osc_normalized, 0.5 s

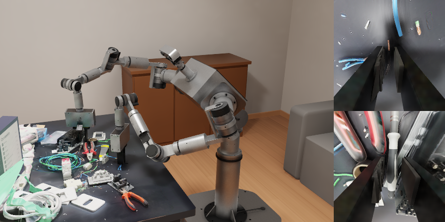R 778 -206 36, -4 -11 -99, 93 -37 0, 24. L 638 61 13, 0 0 -100, -53 -85 0, 13. Base. Camera 965 1607 833, -32 -88 -34, -94 34 0

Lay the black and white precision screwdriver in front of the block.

[0.000, 0.000, 0.000, 0.000, 0.000, 0.000, 0.34, -0.036, 0.023, -0.012, 0.000, -0.001, -0.067, 0.69, 0.002, 0.001, 0.000]
